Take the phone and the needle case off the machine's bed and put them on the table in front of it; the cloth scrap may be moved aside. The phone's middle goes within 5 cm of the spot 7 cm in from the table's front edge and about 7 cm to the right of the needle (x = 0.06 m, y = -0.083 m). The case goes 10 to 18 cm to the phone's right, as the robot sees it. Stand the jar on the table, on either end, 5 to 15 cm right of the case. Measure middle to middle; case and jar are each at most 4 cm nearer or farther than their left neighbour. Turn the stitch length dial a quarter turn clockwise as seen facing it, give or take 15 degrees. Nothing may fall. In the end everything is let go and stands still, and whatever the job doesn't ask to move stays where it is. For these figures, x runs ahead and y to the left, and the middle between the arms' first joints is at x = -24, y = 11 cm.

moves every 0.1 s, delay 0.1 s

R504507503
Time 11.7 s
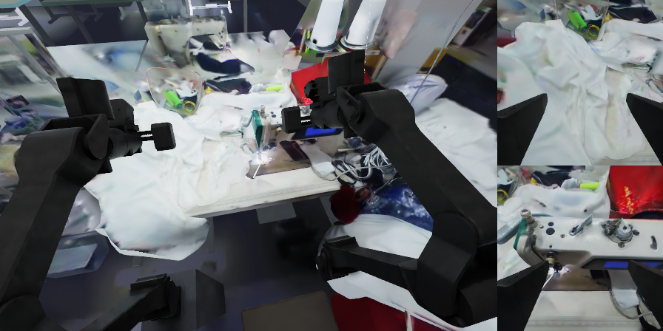C554 R542584354487566574598500518086 L432587338486565574598501518086

R516525510498501498500
R532549515495502497500
R547569514493503497500
R557582506493503498500
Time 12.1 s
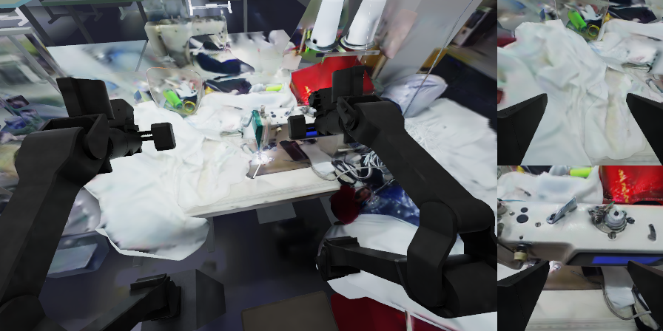C554 R554601359491571570599498515086 L432587338486565574598501518086

R561586493493504499500
R557582479494504500500
R546570471496503501500
R533553472497503501500
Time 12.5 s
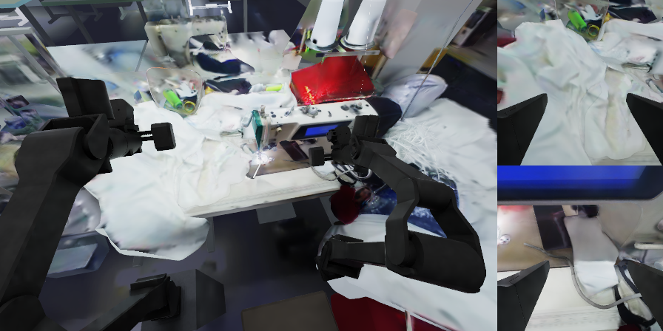C554 R577633352495576564600499509086 L432587338486565574598501518086

R518531481
R506512492
R500502498
hold
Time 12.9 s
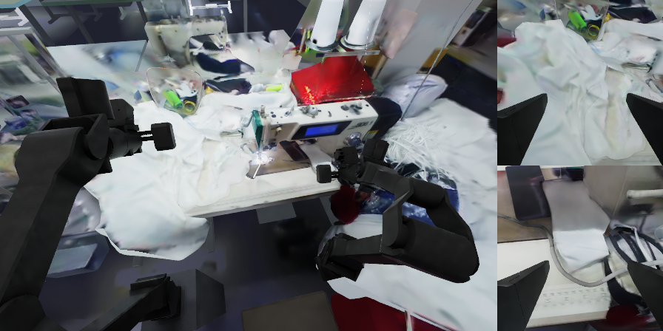C554 R581641347496577564600499508086 L432587338486565574598501518086

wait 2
R499503503500500501495
R499506506500500501495
R500507507500500500490
R500506506500500500491
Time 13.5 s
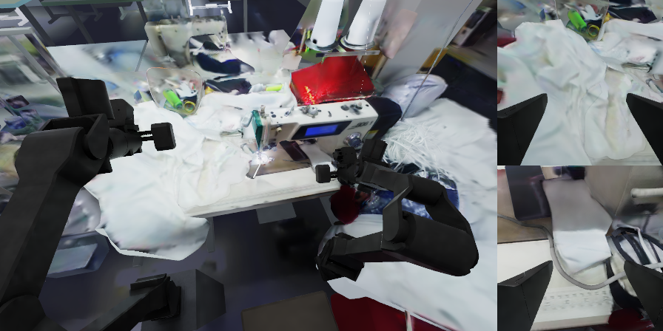C554 R581642349495577563600500508078 L432587338486565574598501518086

R499505505500500500493
R500504505
R500504505
R500504504
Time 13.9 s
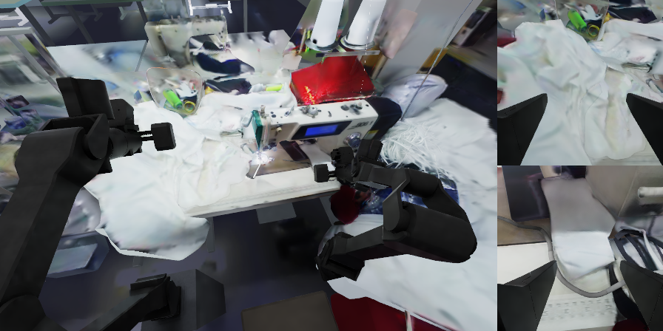C554 R581645351495577564600500508069 L432587338486565574598501518086

R500504504
R500503503
R500502502
R500503502
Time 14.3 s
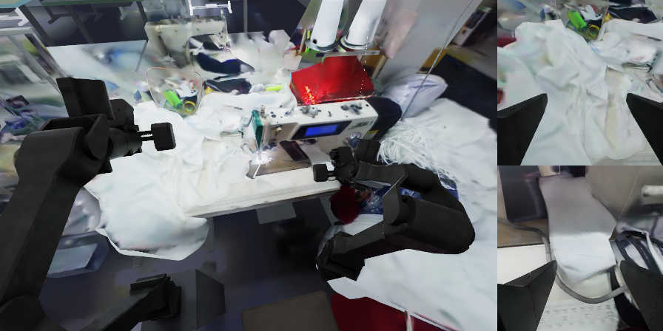C554 R581646352495577564600500508069 L432587338486565574598501518086

R500504502
R499505502
R500504502
R500504502
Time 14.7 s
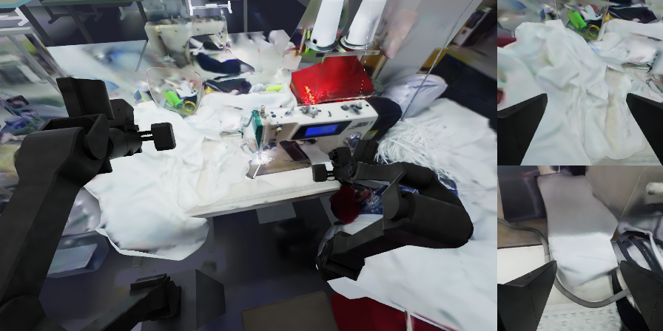C554 R580647353495577564600500509069 L432587338486565574598501518086

R500504502
R500504502
R499504502
R500502502500500500495
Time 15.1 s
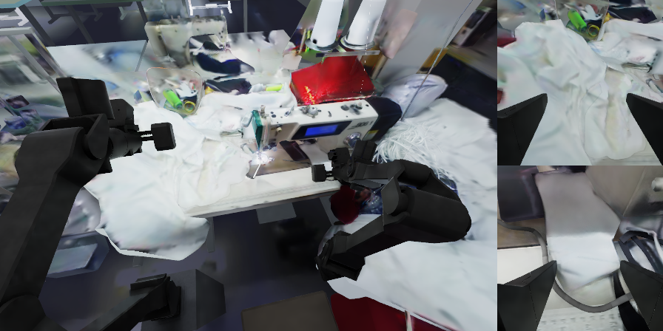C554 R580649354495577564600500508069 L432587338486565574598501518086

R500501501500500500495
R500501500500501500490
R500501499500500500490
R500501499500500500490
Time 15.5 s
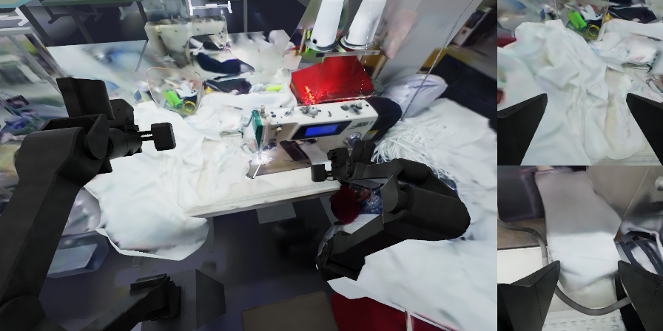C554 R580649354495577564600500508061 L432587338486565574598501518086

R500500500500500500490
R500500500500500500490
R500500500500500500495
R501500500500500500495
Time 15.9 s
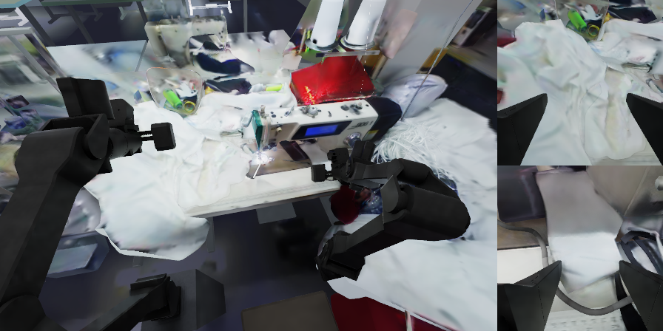C554 R580649354495577564600500508059 L432587338486565574598501518086

R500500500500500500495
R500500500500500500505
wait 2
R499495498
R499489496
R497482483500498500500
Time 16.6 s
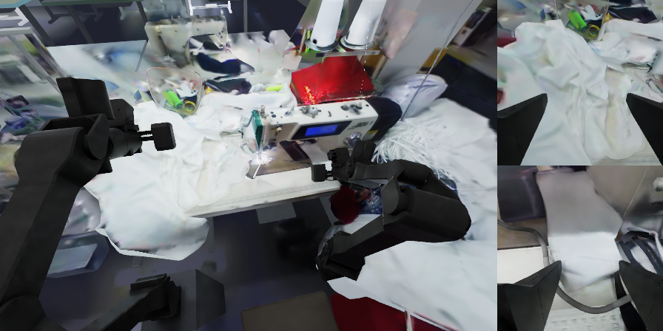C554 R580647353495577564600500508059 L432587338486565574598501518086

R496477470499497500500
R495477464499497500500
R496476464500497500500
R496476464
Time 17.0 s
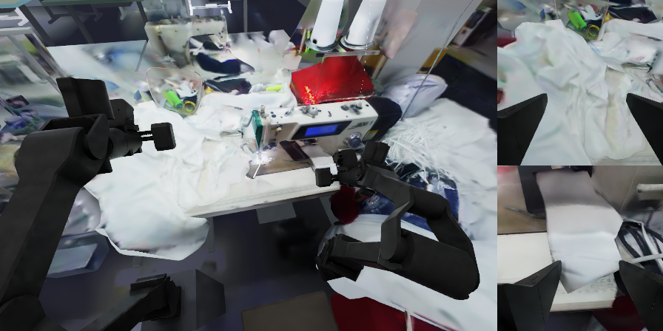C554 R579638340493577563599500512059 L432587338486565574598501518086

R495476464
R497486479
R499495494
hold
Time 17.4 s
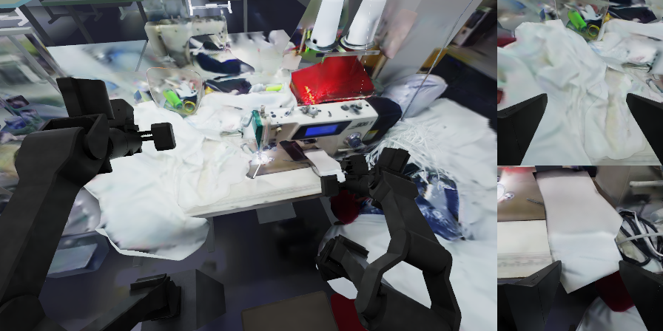C554 R577631331492577563599500513059 L432587338486565574598501518086

hold
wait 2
R498500501500499500500
R491502503500496500500
R482503506500492500500
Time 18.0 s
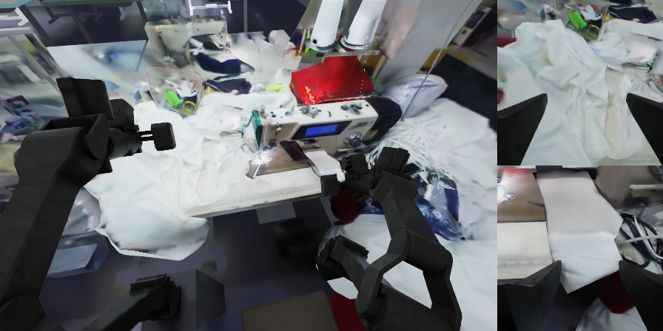C554 R577631332491577563599500514059 L432587338486565574598501518086

R471505509500488500500
R463507509500486500500
R455509508500483500500
R449509505499481500500
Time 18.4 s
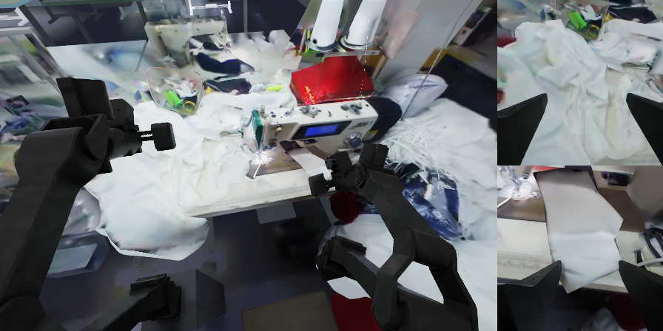C554 R565633335480577561595500531059 L432587338486565574598501518086

R444509502500479500500
R441510496500479500500
R441511491500479500500
R441510485500478500500
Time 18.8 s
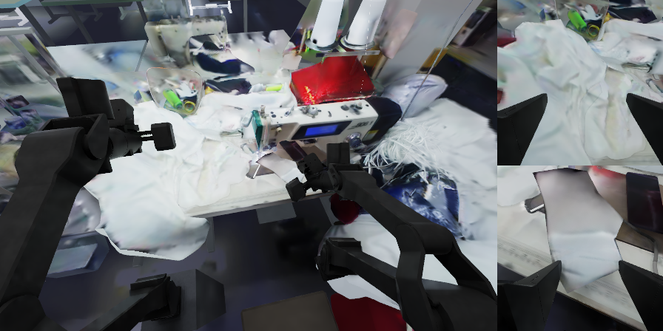C554 R542637335464577552582500557059 L432587338486565574598501518086

R444510480500479500500
R449509477500480500500
R455508476500482500500
R462507476500484500500
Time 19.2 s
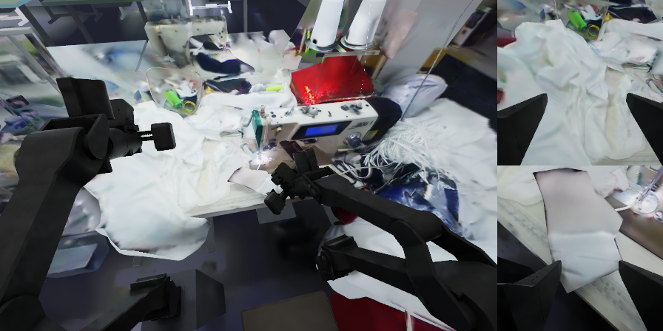C554 R521641326450577540562500578059 L432587338486565574598501518086

R469506478500487500500
R478504483500491500500
R488503490500495500500
R496501496
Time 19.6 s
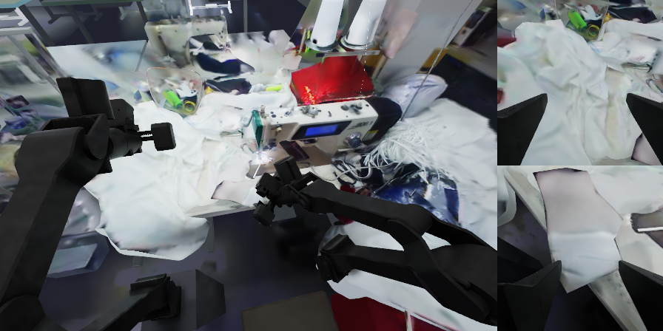C554 R510643319444577531548500588059 L432587338486565574598501518086

hold
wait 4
R495502503
R491502507
R490502509
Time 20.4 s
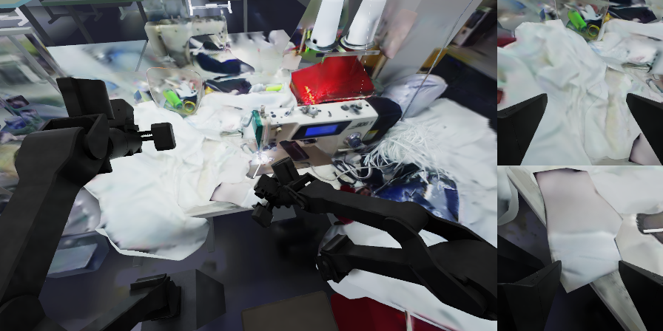C554 R508644319444577530547500588059 L432587338486565574598501518086

R491501509
R491501508
R491500507500501501500
R493501506
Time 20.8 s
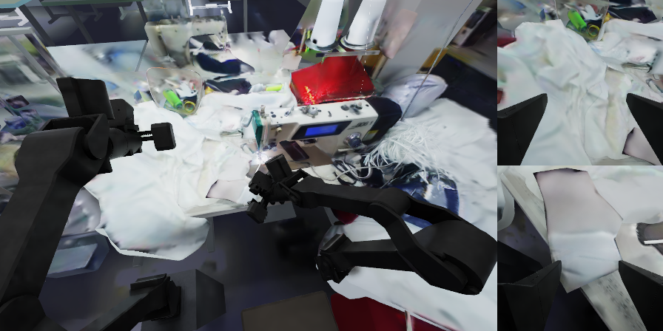C554 R504645322444577531548500588059 L432587338486565574598501518086

R494501506
R494501505
R495501505
R496501504
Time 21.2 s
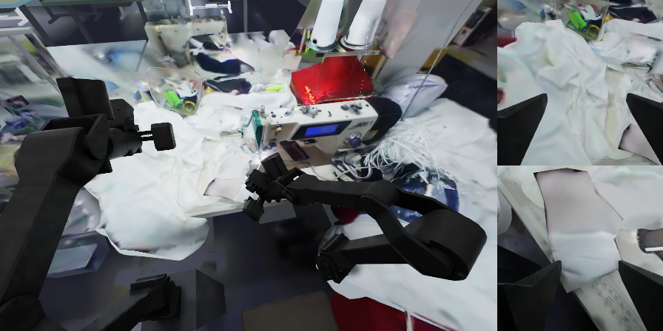C554 R502645324444577531548500588059 L432587338486565574598501518086

R496500504
R496500504
R496500503
R497501502
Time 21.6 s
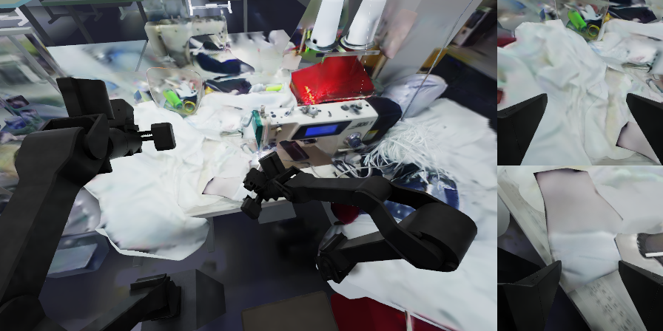C554 R501645325444577531548500588059 L432587338486565574598501518086

R497502502
R498503502
R497503502
R497503502
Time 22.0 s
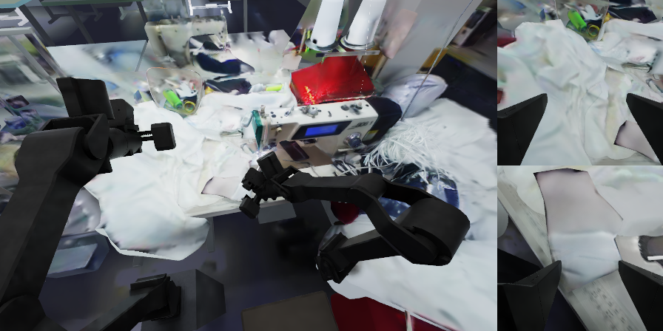C554 R500646326444577531548500588059 L432587338486565574598501518086

R497503503
R497503502
R497503502
R497501502
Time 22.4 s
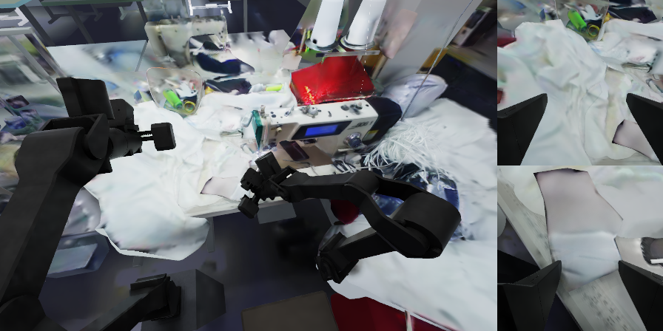C554 R498648327444577531548500588059 L432587338486565574598501518086

hold
hold
hold
hold
R500500500500501500527
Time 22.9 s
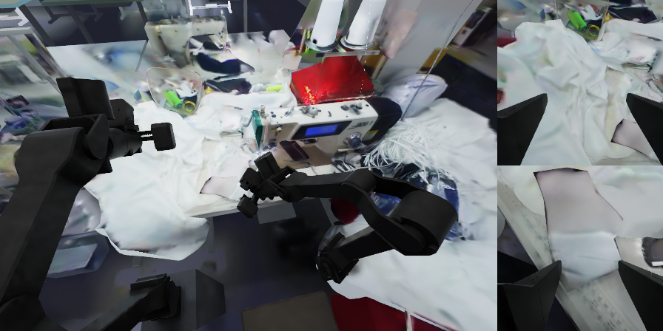C554 R498648327444577531548500588059 L432587338486565574598501518086

R500500500500501500527
R501500501500500500517
hold
hold
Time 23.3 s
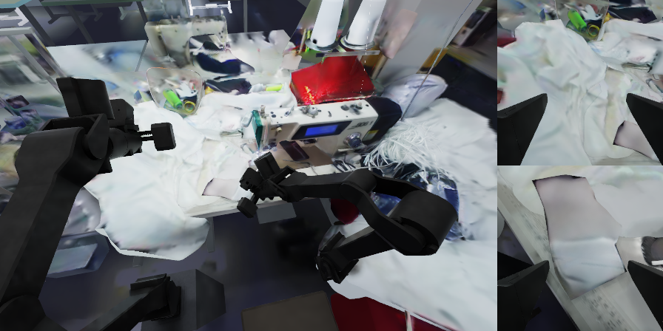C554 R498648327444577531549500587087 L432587338486565574598501518086

hold
hold
R502493499
R504485498
R514474495501507501500
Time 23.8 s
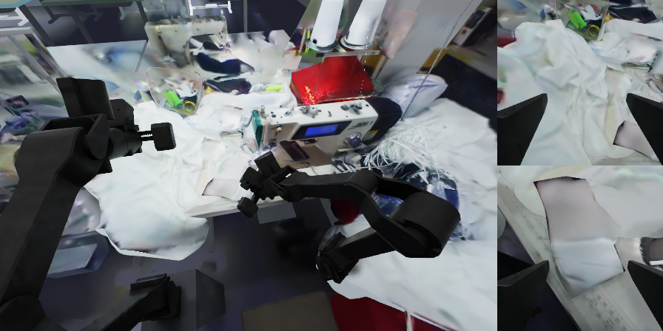C554 R499646327444577531549500587087 L432587338486565574598501518086

R524466495502514503500
R518478496501511503500
R506494498500504501500
hold
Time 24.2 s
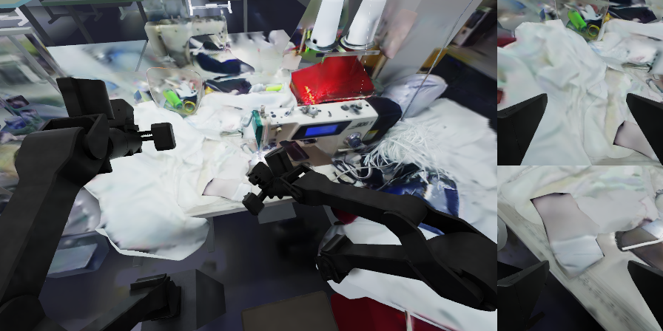C554 R505637326447575539560501580087 L432587338486565574598501518086

hold
hold
hold
R501500502
R503501509501502502500
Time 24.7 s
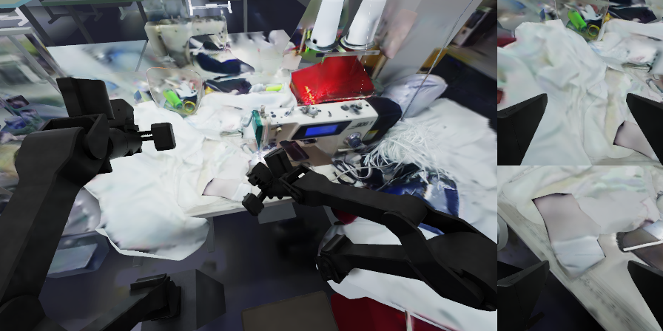C554 R505637326447575539560500580087 L432587338486565574598501518086

R507502519502506503500
R511504527503509505500
R515504535504510506500
R521506539504512506500
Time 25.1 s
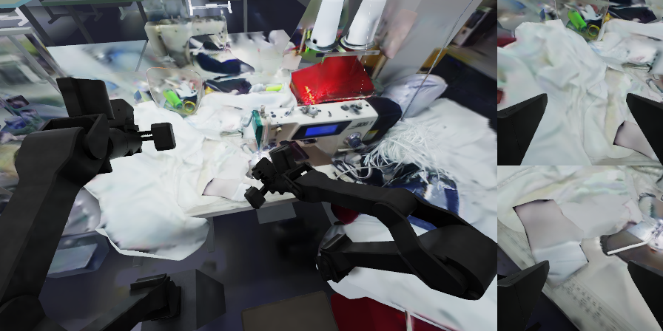C554 R509638336447570548568501574087 L432587338486565574598501518086

R528506542506513506500
R535507543507514506500
R541506542507515507500
R545506538508515506500
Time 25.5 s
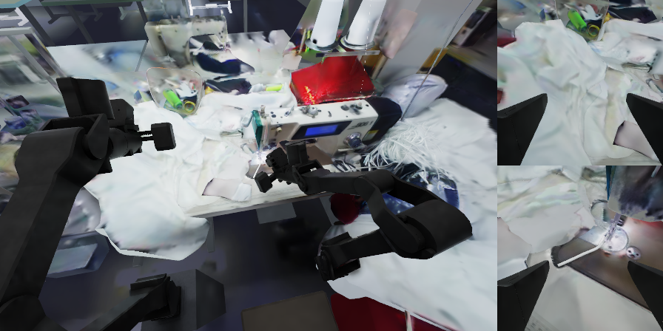C554 R520640351451562562579501561087 L432587338486565574598501518086

R549506534508515505500
R551505529509514505500
R550505523508513504500
R547505517507512503500
